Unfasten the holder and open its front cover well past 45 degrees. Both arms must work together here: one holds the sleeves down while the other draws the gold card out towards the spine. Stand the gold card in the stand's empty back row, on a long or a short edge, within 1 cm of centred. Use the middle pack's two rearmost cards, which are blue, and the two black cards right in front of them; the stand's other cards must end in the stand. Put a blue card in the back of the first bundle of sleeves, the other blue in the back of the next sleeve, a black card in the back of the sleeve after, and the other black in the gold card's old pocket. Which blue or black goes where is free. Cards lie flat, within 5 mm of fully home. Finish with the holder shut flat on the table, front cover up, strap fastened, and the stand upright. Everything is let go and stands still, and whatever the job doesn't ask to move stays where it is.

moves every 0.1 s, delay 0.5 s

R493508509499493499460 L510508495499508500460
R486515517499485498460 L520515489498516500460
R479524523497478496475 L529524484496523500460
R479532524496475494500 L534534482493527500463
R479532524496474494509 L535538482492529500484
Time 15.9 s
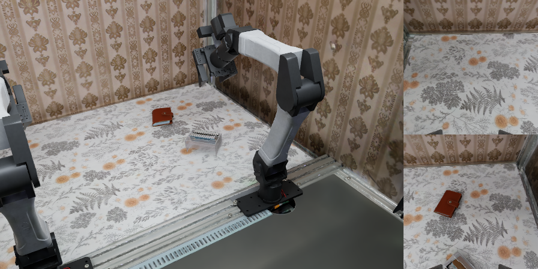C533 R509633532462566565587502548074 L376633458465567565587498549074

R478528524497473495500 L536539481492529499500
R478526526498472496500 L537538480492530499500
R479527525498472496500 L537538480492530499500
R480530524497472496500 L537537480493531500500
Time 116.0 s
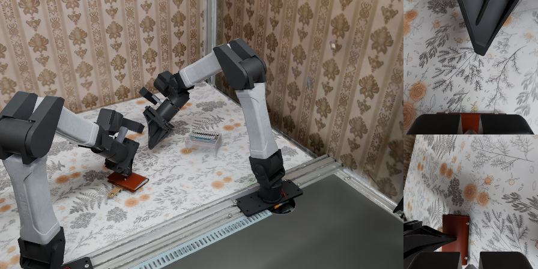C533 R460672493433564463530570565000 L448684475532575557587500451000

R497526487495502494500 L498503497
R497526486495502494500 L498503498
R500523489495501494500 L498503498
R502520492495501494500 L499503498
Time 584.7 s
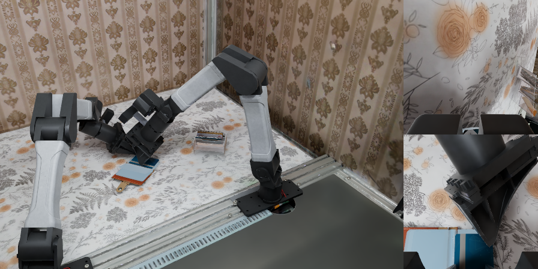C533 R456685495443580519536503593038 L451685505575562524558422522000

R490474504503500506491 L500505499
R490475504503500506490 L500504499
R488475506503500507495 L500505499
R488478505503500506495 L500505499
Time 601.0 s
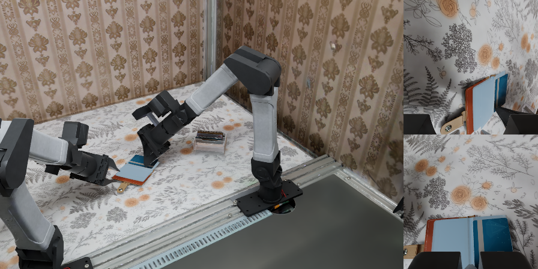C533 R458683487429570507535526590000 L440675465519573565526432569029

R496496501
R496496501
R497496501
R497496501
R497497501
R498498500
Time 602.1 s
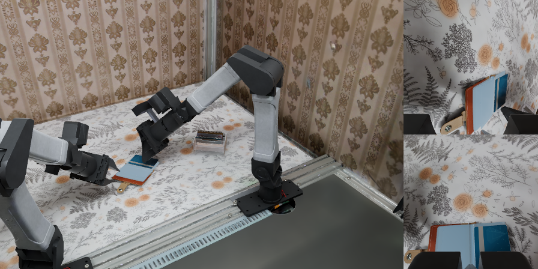C533 R456680488427568508534526590000 L440675465519573565525432569029

L510508510505502496500
L512512505503503495500
L514515501501504494500
L515518497500505494500
L513519495498504495500
L512519493497503497500
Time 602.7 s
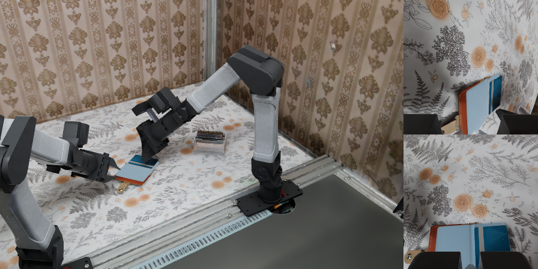C533 R456680488427568508534526590000 L441675468519570569525429566022

L510517493496503498500
L508515495497502498500
L506513497498502499500
L506510499
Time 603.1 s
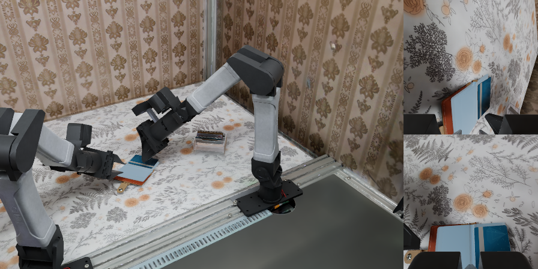C533 R456680488427568508534526590000 L444675474523564574522423560023

L506508499
L506506500
L506504501
L505502502
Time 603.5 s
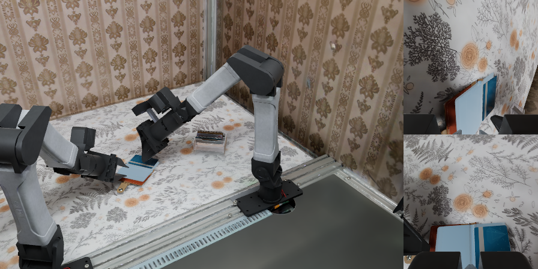C533 R456680488427568508534526590000 L445679475524565572522424561023

L505501501
L504499501
L504498501
L504499501
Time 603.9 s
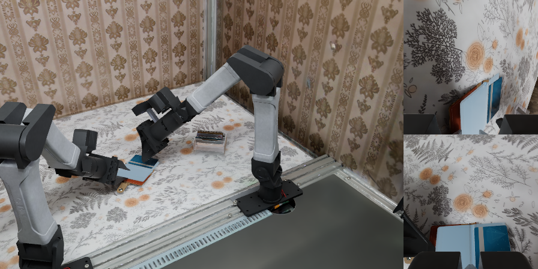C533 R456680488427568508534526590000 L446682475525566571522425562023

L504499501
L503499500
L502500499
L502499500
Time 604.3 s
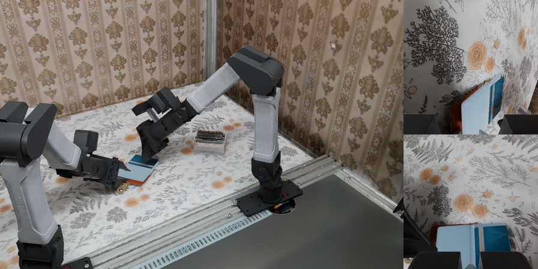C533 R456680488427567508534526590000 L446683475525566571522425562023

hold
hold
hold
hold
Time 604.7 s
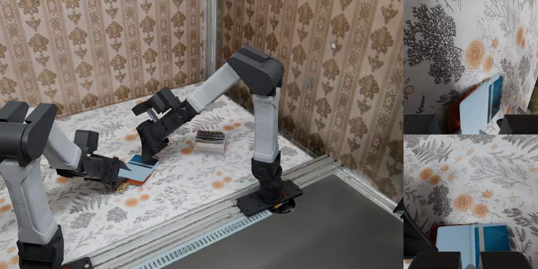C533 R456680488427567508534526590000 L447682475525565571522424562023

L501501501
L501501502
L502502503
L502501503
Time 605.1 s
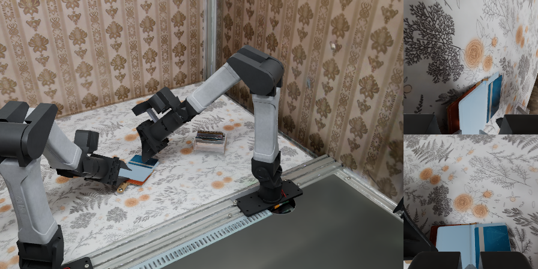C533 R456680488427567508534526590000 L447682475526565571522424561023

L501501504
L500500504
L500500504
L500500503
L500501503
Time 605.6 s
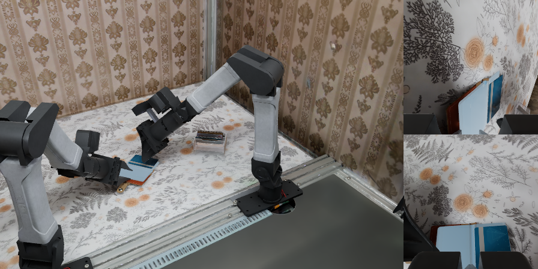C533 R456680488427567508534526590000 L448683476526565571522424561023

L500501503
L500500504
L500500504
L499500504
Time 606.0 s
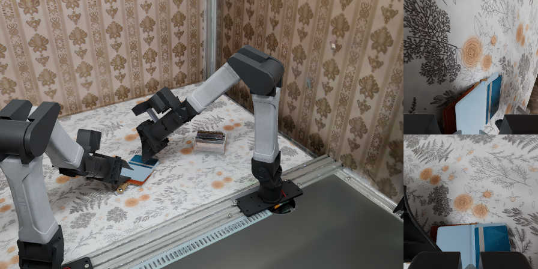C533 R456680488427567508534526590000 L448683477527565571522424561023

L499501504
L499500504
L499500504
L499500505
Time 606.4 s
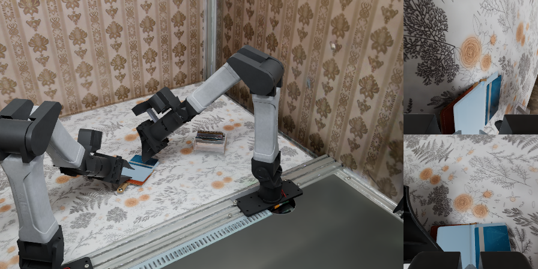C533 R456680488427567508534526590000 L449683477527565571522424561023

L499501505
L499501503
L499501502
L498500501
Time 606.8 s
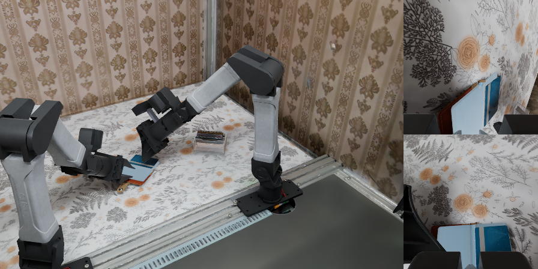C533 R456680488427567508534526590000 L449683478527565571522424561023

L498501501
L498501501
L498501501
L498501501
